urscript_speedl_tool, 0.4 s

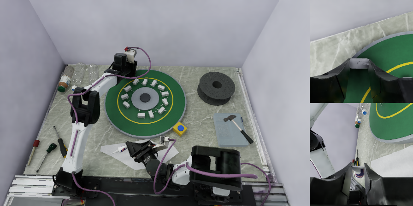R -107 752 276, -50 9 86, 35 93 11, 26. L -141 815 766, 30 52 80, 94 0 -35, 38. Camera 867, 0 84 54, 100 0 0

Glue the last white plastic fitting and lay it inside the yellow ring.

speedl(in_tool([0.000, 0.000, 0.000, 0.00, 0.00, 0.00]), a=5) # right
rq_move(196) # right
speedl(in_tool([0.043, 0.000, -0.023, 0.00, 0.01, 0.00]), a=5) # left
rq_move(255) # left
